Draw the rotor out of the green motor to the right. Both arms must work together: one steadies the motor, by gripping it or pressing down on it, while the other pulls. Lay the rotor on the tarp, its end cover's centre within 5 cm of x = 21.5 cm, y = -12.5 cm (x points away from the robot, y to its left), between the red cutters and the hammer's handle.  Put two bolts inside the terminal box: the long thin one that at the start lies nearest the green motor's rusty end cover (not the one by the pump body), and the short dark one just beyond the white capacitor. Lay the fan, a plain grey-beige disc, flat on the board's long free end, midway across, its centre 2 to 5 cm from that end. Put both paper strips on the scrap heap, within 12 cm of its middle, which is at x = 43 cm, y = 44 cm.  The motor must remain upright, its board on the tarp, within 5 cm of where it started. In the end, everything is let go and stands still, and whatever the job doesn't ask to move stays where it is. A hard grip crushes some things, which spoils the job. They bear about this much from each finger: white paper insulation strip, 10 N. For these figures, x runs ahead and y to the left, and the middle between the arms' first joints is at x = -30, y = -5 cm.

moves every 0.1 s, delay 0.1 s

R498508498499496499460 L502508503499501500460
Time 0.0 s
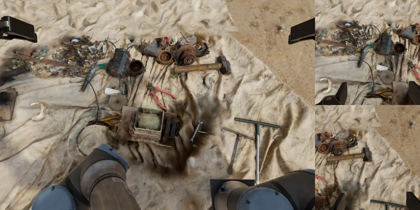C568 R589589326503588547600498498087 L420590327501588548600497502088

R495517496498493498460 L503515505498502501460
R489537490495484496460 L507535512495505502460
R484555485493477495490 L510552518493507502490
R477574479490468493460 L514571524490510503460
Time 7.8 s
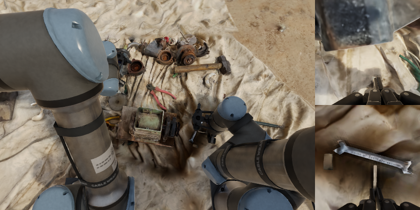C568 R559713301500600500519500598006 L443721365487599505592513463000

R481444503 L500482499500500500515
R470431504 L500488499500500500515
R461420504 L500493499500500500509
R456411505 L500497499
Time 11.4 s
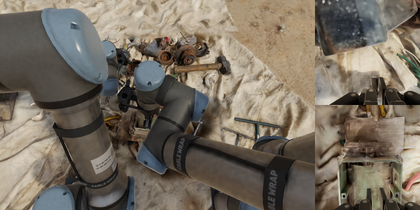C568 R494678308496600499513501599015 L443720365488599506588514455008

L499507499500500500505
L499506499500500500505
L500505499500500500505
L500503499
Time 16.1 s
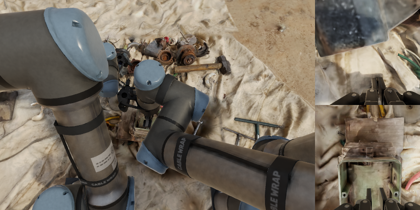C568 R493677308496600499513501599015 L443722365488599506588514454007

R510473496499520499506 L502470507
R514478495498531499506 L502460505
R518485493498540499506 L503452497501505498494
R521490492498547499505 L505447490501509495494
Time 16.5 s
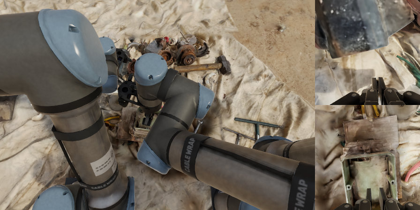C568 R495670307496600499527502596018 L443715367488599506588514454007

R524494491498550499500 L511444479502521489494
R525496490498552499500 L515444468503530484494
R526497490498553499500 L519443460504539480494
R526497490498553499500 L522442454505544477494
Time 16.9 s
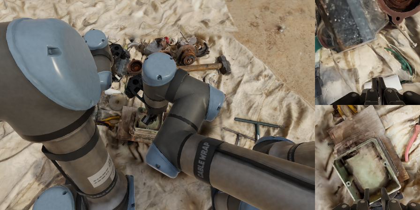C568 R500668306496600499559503581021 L445703364494599508583510445007

R526497491498553499500 L523442451505547476494
R526497491498553499500 L524442450506549475494
R526497491498554499500 L525442449506549475494
R526497490498554499500 L525442448506549474494
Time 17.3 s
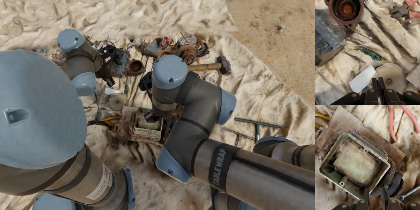C568 R505667304496600499588504548021 L450689353516598510558498419007

R524499491498551499500 L527445447506549474494
R521500492498547500500 L529448447506549474494
R514508494498534500500 L535453443505543477494
R507516496499523500500 L541458439505537480494
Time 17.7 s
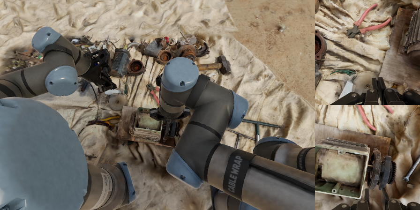C568 R512667302496600499600504502021 L457675339542591501514494401007

R503515497499513500500 L552470431503525486494
R501512498499507500500 L562480425502516491494
R501508498499503500500 L568492422501509495494
R501505499 L571499422501504497494
